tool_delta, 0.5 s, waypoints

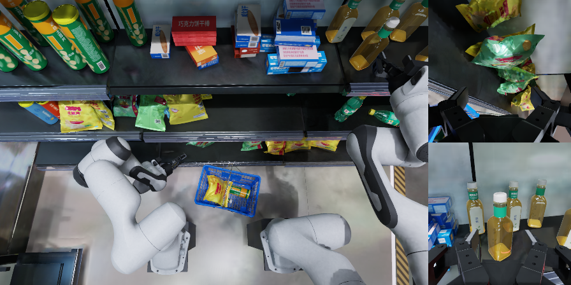R 513 550 471, 17 26 95, 98 0 -18, 62. L -197 1394 436, 68 37 63, 37 -92 15, 85. Camera 1150, 0 93 36, 100 0 0

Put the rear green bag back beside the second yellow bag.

R500500500500500500500 L542488522489490571493
